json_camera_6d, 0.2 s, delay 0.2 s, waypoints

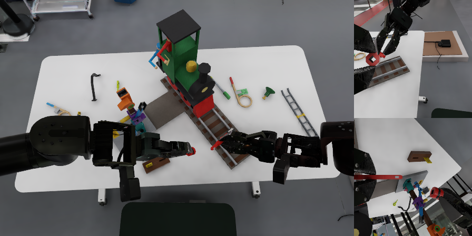R 150 76 758, -87 -6 50, -19 -88 -44, 8. L 29 97 671, 78 15 61, -62 34 71, 23. Camera 856, -1 -39 -92
{"right": {"position": [0.150, 0.076, 0.758], "rotation": [-0.465, 0.475, -0.748, -0.187, -0.878, -0.441], "gripper": 0.008}, "left": {"position": [0.029, 0.097, 0.671], "rotation": [0.096, 0.929, -0.357, -0.621, 0.337, 0.708], "gripper": 0.023}}

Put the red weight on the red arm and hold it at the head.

{"right": {"position": [0.120, 0.092, 0.740], "rotation": [-0.527, 0.285, -0.801, 0.101, -0.915, -0.391], "gripper": 0.000}, "left": {"position": [0.029, 0.096, 0.670], "rotation": [0.103, 0.927, -0.361, -0.623, 0.344, 0.703], "gripper": 0.000}}
